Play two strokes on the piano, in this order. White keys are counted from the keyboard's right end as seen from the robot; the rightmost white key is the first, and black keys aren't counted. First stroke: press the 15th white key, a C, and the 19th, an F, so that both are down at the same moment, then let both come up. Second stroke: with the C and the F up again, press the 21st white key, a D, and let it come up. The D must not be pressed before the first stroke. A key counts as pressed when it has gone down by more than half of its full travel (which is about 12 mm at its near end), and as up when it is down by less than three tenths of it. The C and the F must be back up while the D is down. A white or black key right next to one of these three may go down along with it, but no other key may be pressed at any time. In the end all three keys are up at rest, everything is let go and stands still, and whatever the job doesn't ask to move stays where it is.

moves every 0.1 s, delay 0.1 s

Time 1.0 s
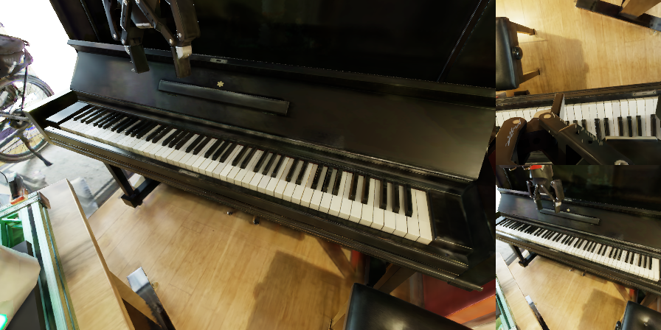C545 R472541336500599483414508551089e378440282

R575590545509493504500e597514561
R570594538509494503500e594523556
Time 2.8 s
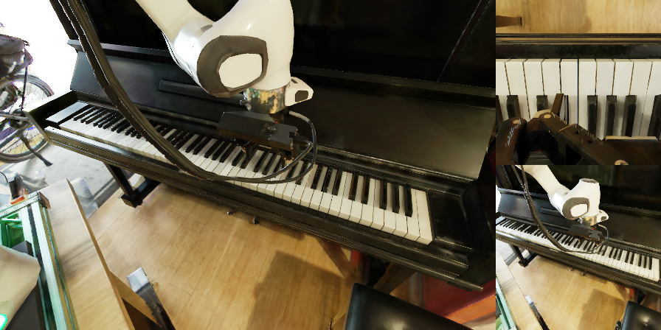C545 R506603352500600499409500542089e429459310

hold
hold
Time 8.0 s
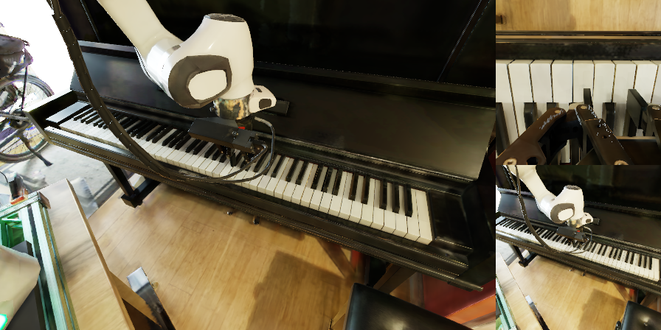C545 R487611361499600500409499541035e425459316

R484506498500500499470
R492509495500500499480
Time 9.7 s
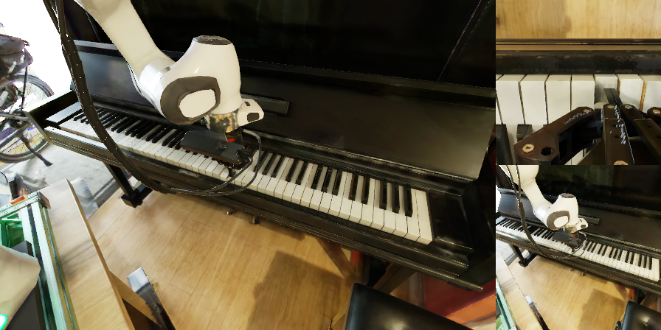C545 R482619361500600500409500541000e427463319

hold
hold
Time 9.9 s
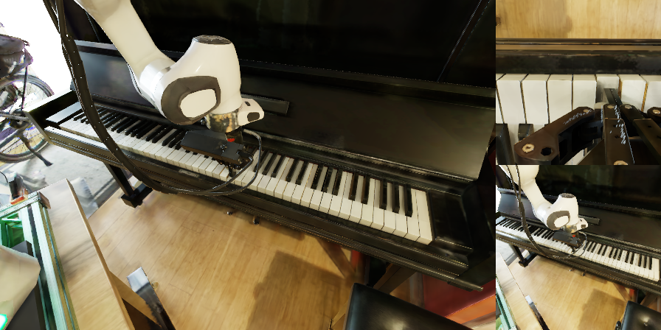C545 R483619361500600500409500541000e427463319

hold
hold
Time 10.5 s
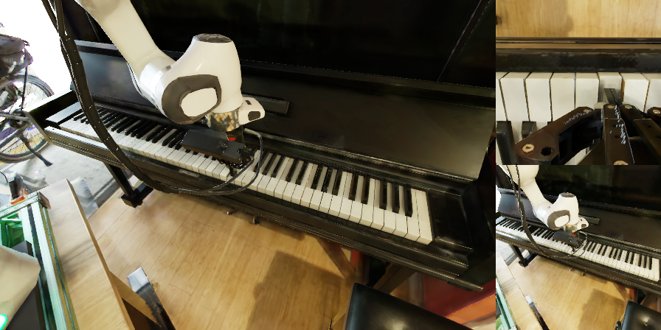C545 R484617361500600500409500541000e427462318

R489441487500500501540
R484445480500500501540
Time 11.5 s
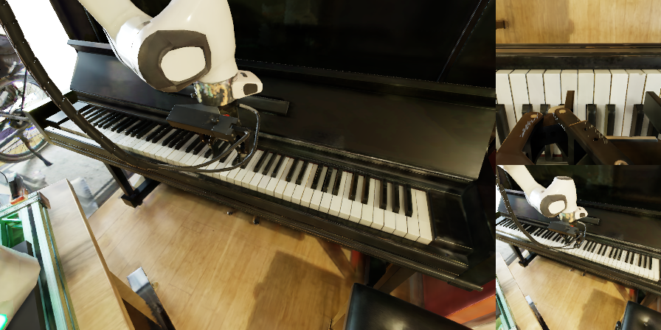C545 R482600357500600499409500542075e417451309

R496495499501500501509
R498498500
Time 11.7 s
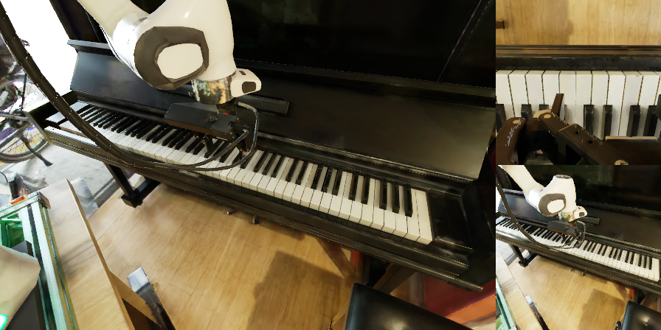C545 R481599357500600500409500541089e416451308

hold
R500502501
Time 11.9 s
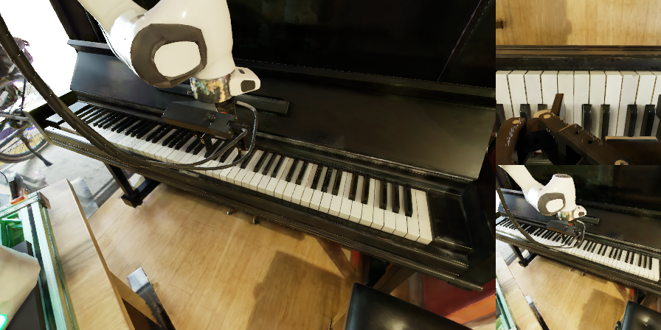C545 R481598357499600500409499541089e415450308

R501502501
R501502501
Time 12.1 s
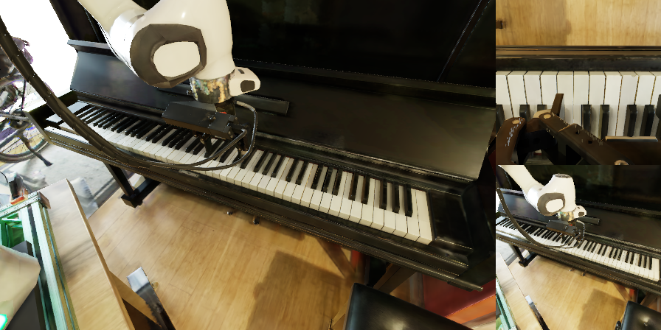C545 R480599357499600500409499541089e415450308

R502502501
R502502501
R502502501
R502502501
R502502501
R502502501
R502502501
R502502501
R502501502
R502501502
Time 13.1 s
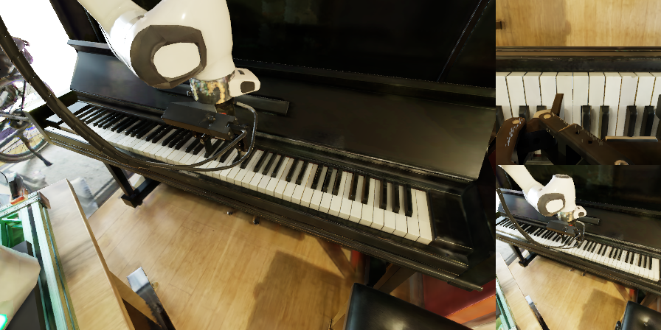C545 R480599357499600500409499541089e415450308

R502500502
hold
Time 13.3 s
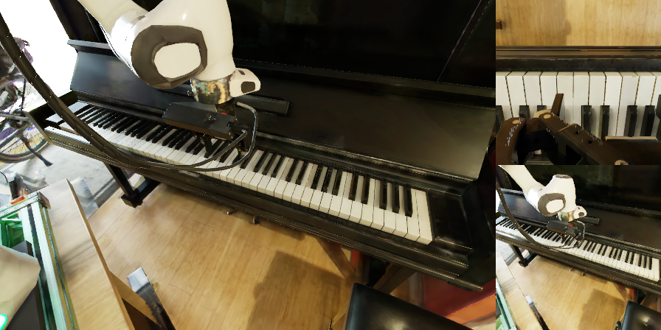C545 R481599357499600500409499541089e415450308

hold
hold
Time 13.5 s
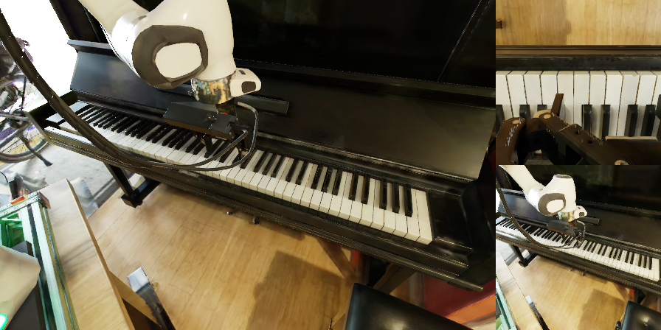C545 R481599357499600500409499541089e415450308

hold
hold
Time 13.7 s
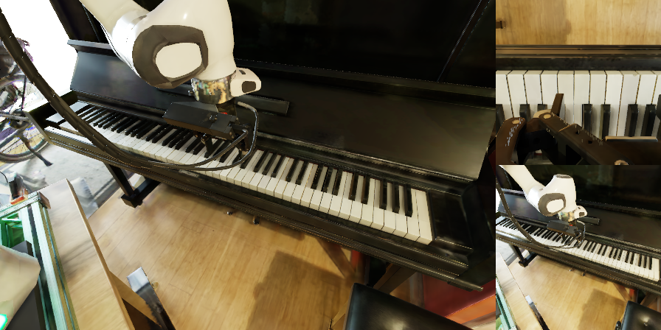C545 R481599357499600500409499541089e415450308

done
